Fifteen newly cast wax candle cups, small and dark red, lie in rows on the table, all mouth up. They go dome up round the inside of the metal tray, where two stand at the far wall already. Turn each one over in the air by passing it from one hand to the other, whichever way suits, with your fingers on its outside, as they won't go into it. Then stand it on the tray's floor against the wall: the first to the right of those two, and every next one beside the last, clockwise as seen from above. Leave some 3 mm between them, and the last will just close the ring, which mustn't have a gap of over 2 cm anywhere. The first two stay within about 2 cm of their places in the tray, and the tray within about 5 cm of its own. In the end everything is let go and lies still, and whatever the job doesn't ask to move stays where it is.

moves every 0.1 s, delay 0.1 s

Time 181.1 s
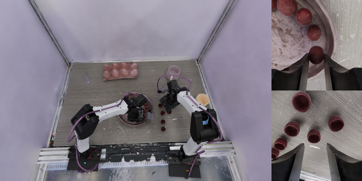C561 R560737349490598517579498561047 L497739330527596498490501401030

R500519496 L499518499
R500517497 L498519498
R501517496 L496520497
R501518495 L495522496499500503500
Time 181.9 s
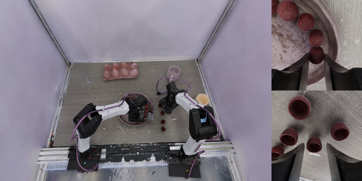C561 R560744349490598517579498561047 L499743331528596499490502401030

R501508494 L494514495
R501508493497500500500 L494514495
R501508493497500500500 L494514495499500503500
R501505496 L494512496
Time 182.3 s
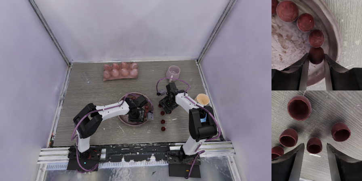C561 R560745348490598516579498561047 L498744330527596499490502401030

R501502499 L497508498
L499503500
hold
hold
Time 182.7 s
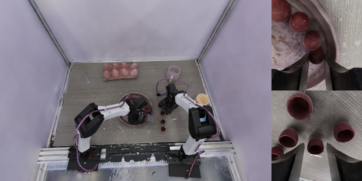C561 R560746347490598514579499561047 L497747329526597497489500401030

hold
hold
hold
hold
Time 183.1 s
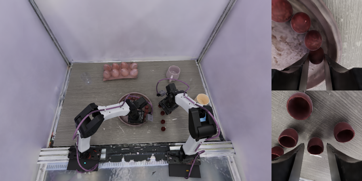C561 R560746347490598514579499561047 L498747330526597498490501401030

R499499500500500501476 L499499500500500500514
R499499500500500500476 L499499500500500500505
R499499500500500500482
R499499500500500500494 L499499499499500500494
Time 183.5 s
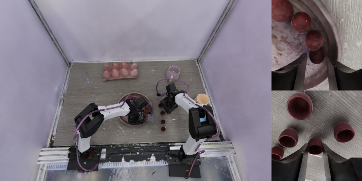C561 R560746347490598514579499561030 L497747330526597498490501401037

R500499500500500500494
R500499500500500500494
R500499500500500500504
L501495500
L501491500
R500492500 L501480500
R500485500 L503469501
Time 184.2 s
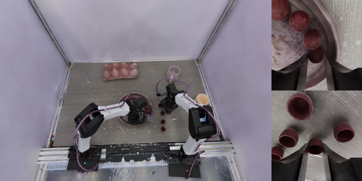C561 R560746347490598514579499561030 L497747329524597498490500401034

R497476500502499503500 L504464503498498496500
R494468500505498506500 L506462504496496494500
R487461501510496510500 L505461504490492490500
R482458501513495514500 L504461504486489487500
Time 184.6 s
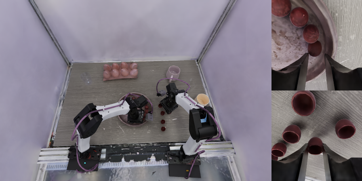C561 R559743346488598515579501561030 L496742328524597495491497400034

R478460499514493517500 L503462506482486485500
R475467495513492518500 L503461504481486484500
R474473492513492518500 L505460502480487483500
R473474495514492519500 L506460501480487482500
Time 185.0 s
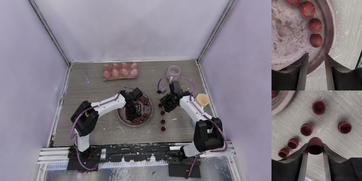C561 R553731346472593526576504565030 L495736331534593484505481402034

R471473498516492519500 L506459501479487482500
R468471501517492520500 L506458502479487482500
R467471501517492520500 L506457503479487481500
R466471501517492520500 L506459503479487481500
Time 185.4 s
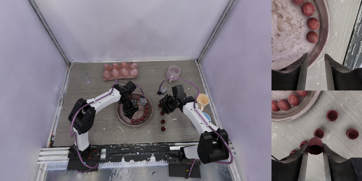C561 R546725344456583534571509570030 L493730333548584474516462409034

R464471501517492521500 L505461502479487482500
R462471500517492521500 L505461503479487482500
R461470500517492521500 L505460504479487482500
R461468501518492522490 L505460505479487482500
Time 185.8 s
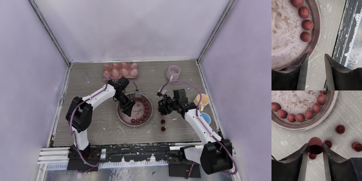C561 R538719342441570541564511576030 L492723334562571468523444421034

R462467501518493522504 L504461506478486482500
R462466502518493522500 L504461507478486481500
R462465502518493522500 L504462507478486481500
R462464502519492522500 L503463507478487482500
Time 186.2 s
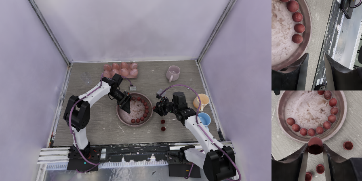C561 R529713341427553544558512581030 L491716337576556467526427437034

R462464501519492523500 L502465506478487482500
R463462501520492523500 L502466506478487482500
R463461501520493523500 L501466507478486481500
R463458501521493523500 L502462509480486481500
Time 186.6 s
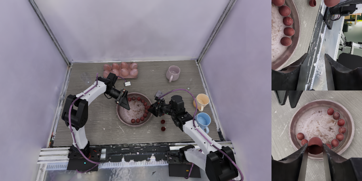C561 R519709340417533544550512586030 L491711339586540469526413459034

R464459501520493522500 L503457510482486480500
R467463502519494521500 L505455510486488480500
R475469502516496518500 L505458510490491482500
R479471502515497517500 L507461510493493484500
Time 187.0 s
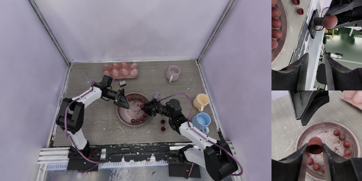C561 R509703339410513541542508590030 L491707340595524478521404483034

R483472502514497515500 L507465510494494485500
R485474502513498514500 L506468507496495486500
R488477500512498513500 L505469506498496487500
R492481499510499511500 L504469504501498489500
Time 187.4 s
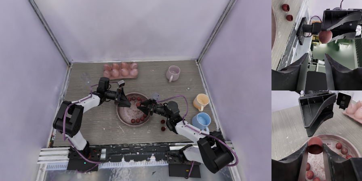C561 R504699340408499538538505592030 L493703342598513485513401498034

R493482499509499510500 L504473502502498490500
R493484500508499509500 L504479501501498492500
R491485500508499509500 L504486500500497493500
R491487499507499509500 L505491501499496494500
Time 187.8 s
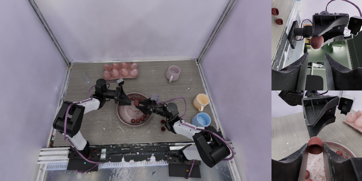C561 R501697340407491536536502593030 L493697342599505489505400501034

R494487499506500507500 L505493502500497496500
R498486499506501506500 L504494502502498497500
R500487499505501505500 L503494503504498497500
R500489500504501505500 L502496503504498498500
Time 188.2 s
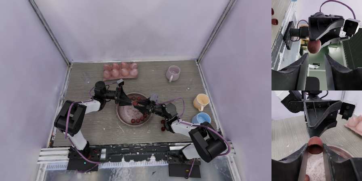C561 R499696340407487534534501594030 L494696342599502490503400505034

R500492500502501504500 L502497503504498498500
R500495500501501503500 L502499502503499499500
R501497500 L502500502
hold
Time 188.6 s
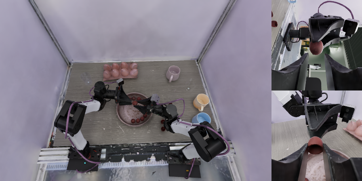C561 R499694340407483534534499594030 L494695342600501491501400502034

hold
hold
hold
hold
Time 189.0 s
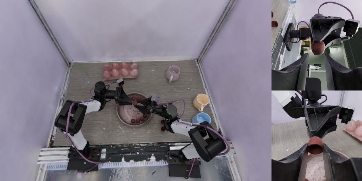C561 R499693340408482534535500594030 L495696343600501491501400503034

hold
L504498499502500500515
L508498497502500501515
L510497497502500502511
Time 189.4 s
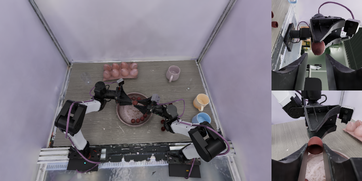C561 R499693340408482535535500594030 L495696342600501491501400502043

L508496498
L507493499
L507490499
L508489498
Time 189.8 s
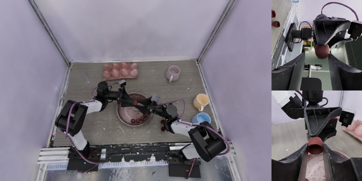C561 R499694340408482535535500594030 L497698342599504491504400503049

L510488496
L507488498
R500498500 L504488499
R500497500 L502488500
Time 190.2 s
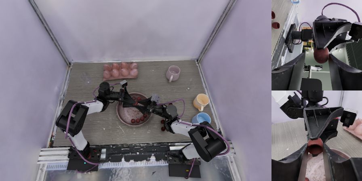C561 R499694340408483535535501594030 L500698341600504491504400502049

R500497500 L501488500
R499497500 L501488500
R500497500 L500488500
R500497500 L500488500
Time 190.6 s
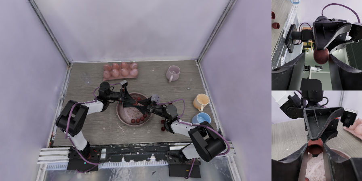C561 R499694340408483535535501594030 L500698341600504491504400503049

R500498500 L500490500
R499498500 L500494500
R500498500
R500498500 L500502500
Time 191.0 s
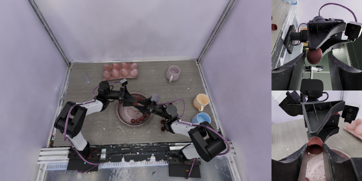C561 R499694340408483535535501594030 L500695341600503492503400500049

R500498500 L500502500
R500498500
R500498500
hold
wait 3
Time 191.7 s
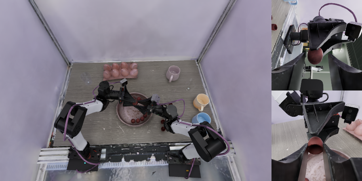C561 R499694340408483535535500594030 L500695341600503492503400500049

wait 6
L499501500499500500475
L500501500499500500475
L500501500499500500482
L500501500499500500495
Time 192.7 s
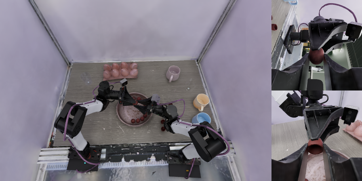C561 R499693340408482535535500594030 L500695341600503492503400500029

L500501500499500500495
L500501500499500500495
L499501500499500500506
hold
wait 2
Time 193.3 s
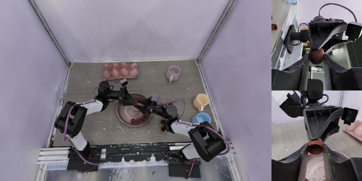C561 R499693340408482535535500594030 L500695341600503491503400500029

R500501500500500500526
R501501499500500500526 L498501500
R507502498498501498521 L494502501503502501500
R514503497496502496500 L491503502505504502500
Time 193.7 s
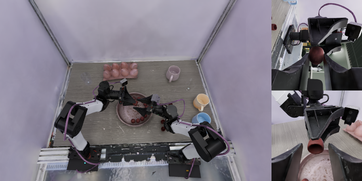C561 R499693339408482534535500594054 L500695341600503491503400500029

R523507497492504492500 L487506502511509505500
R531513500488507488500 L483506503516513506500
R534524502484508484500 L483507502521516506500
R534534504480508482500 L481512494522518507500
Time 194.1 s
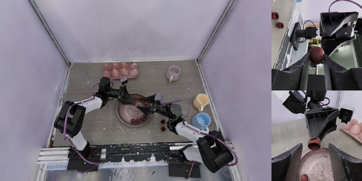C561 R506689339409486539539500592055 L498696343599509486507401491029

R532539506478507481500 L481521486521521508500
R532538508478507481500 L481527482521523509500
R532536507479506481500 L480529479523525510500
R532535505479506482500 L479528475525527510500
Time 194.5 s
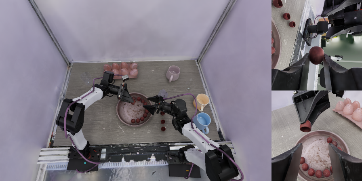C561 R516695343412506548548507587055 L497700345596518478512404473029

R532534504480506482500 L479526473528528511500
R531533503480506483500 L480525471529530511500
R532533503480506483500 L481524469529530512500
R533534505480507482500 L483523469527530511500
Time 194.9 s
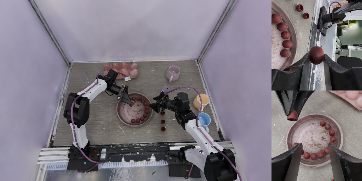C561 R524700346418527551555511582055 L494708344589533469514414451029

R534537506480508482500 L486521470524527511500
R534537506480508482500 L488518477521524509500
R535536505480508482500 L489517484521521509500
R535533506481508482500 L491515487521520508500
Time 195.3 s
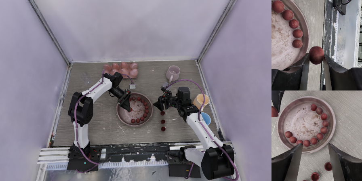C561 R533706350428547551563514576055 L492716338575551458508431428029

R535532506481508482500 L493515488521519508500
R535532505482508482500 L494514488521519508500
R535533505481508482500 L494513489521519508500
R536533504481508482500 L493513489522519508500
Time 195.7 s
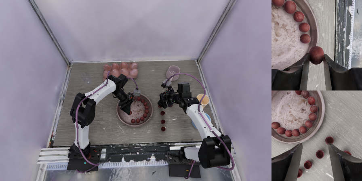C561 R541712354440564548571514569055 L492723336562566457500446416029

R535532504481508482500 L492511489522519507500
R535531503482508482500 L492509490523519506500
R535531503482508482500 L493509492523519506500
R535531503482508482500 L494510494523519506500
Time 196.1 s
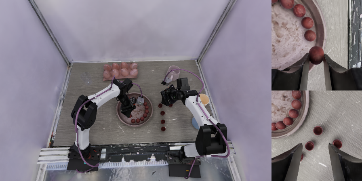C561 R550719358455579542578512561055 L491729333548579461488462408029

R534532502482508482500 L494510495523519507500
R532531500482508483500 L493509496522517506500
R526525497485506486500 L493505498518514505500
R522522496486506488500 L493502500516513504500
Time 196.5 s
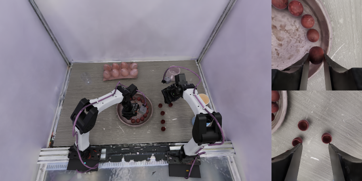C561 R557727362471590533583507555055 L491736331536589471474479406029

R519519495487506489500 L494499501515512504500
R517518495488506490500 L494499499513511504500
R515518494488506491500 L494498497511510504500
R511515491490505493500 L494495497508508502500
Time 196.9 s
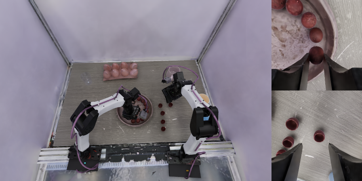C561 R561730363481594527586503552055 L491739332530593479466490407029

R508514491491505494500 L493494497507507502500
R507514491491505494500 L493494497507507502500
R506515492490505494500 L494495496508508503500
R506516493490505494500 L494496495508509503500
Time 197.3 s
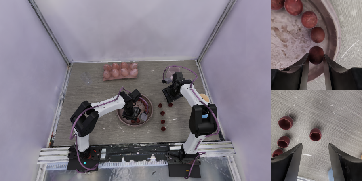C561 R564733363486596524587500549055 L491740332527595485461496408029

R504514491491504495500 L494494495506507502500
R502511490492503496500 L493492496504505501500
R501508490494502497500 L493490497502504501500
R500507491494502498500 L494490496501503500500
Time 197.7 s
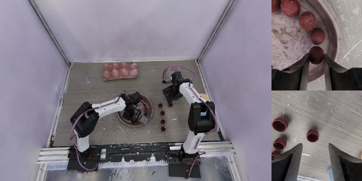C561 R565735363490597521588499547055 L491741332524596488458500409029

R500507491494502498500 L494491495501503501500
R500507491494502498500 L494492494
R500506492495501499500 L494495494
R500504494497501499500 L494499494498501502500
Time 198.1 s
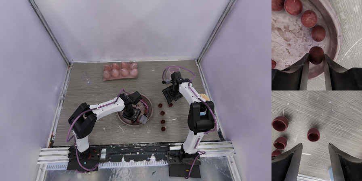C561 R565736362491598518589499546055 L491739333525596490456503410029

R500501497 L495502496498501502500
L497503497
L499502499
hold
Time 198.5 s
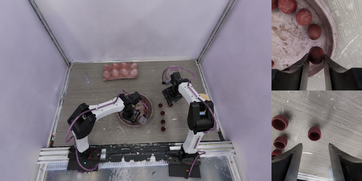C561 R565736361492598516589500545055 L489738331523597489455501411029

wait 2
R499507500 L502506500
R498513500 L502511500500500500500
R498518500 L502514500
R499521500 L504515502
R500520500 L505514503
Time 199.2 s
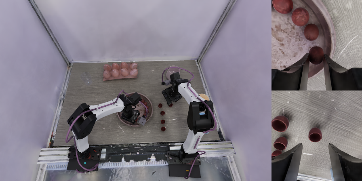C561 R564738361492598516589500545055 L488740330523597488454500411029

R500518501 L505514503
R500516502 L505516502
R500516502 L504516502
R500517501 L504517502
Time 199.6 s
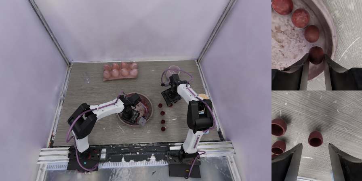C561 R564741361492598516589500545055 L489742331523597489454501411029

R500517501 L504516502
R500514500 L504514502
R500510501 L504511502
R500508501 L504509501
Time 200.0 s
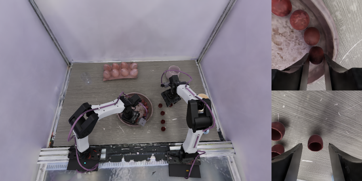C561 R564744361492598516589500545055 L489744331523597489454501411029

R500507500 L503509501
R500507500 L503509501
R500507499 L503509501
R500506499 L502507500
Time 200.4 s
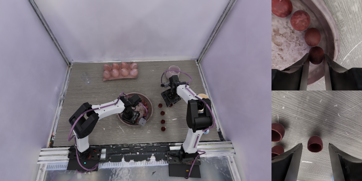C561 R564744361492598516589500545055 L489745331523597489454501411029

R500504499 L502504500
hold
hold
hold
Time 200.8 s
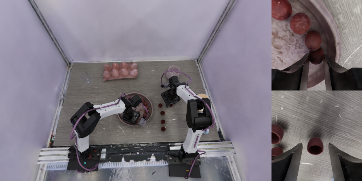C561 R564746361492598516589500545055 L490746331523597489454501411029

hold
hold
R500500499499499500468 L500500500500499501514
R500500499499499500468 L500500500500499501505
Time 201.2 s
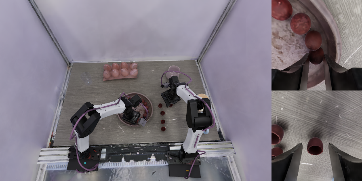C561 R564746361492598517589499545051 L490746331523597489454501411029

R500500499499499500476
R500500500500499500493 L500499501500499500494
R500500499500499500493
R500500499499499500493
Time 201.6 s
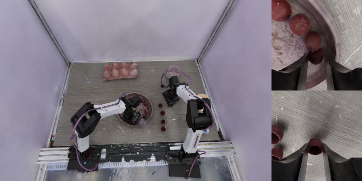C561 R564746361492598517589499545030 L490747331523597489454500411033

hold
L500495502
L501491502
R501493500 L501480502
R501486500 L501469502
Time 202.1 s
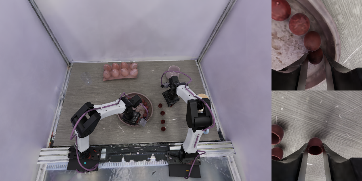C561 R564746361492598517589500545030 L489746331522597488454500411033

R497477498502499502490 L502465503498498498500
R494468501505498504490 L501466502495495497500
R487462500511495509490 L499467501489491494500
R481454500516493513504 L500467500484487492500
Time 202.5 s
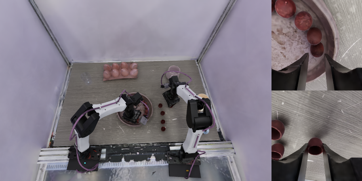C561 R564744359492599514589501546030 L490741331522597487456497410033

R475453498519492516500 L499467500480484490500
R471458496519491518490 L501468498477483489500
R468464498519490519490 L502471494475484489500
R466467498519490519504 L502473493474484489500
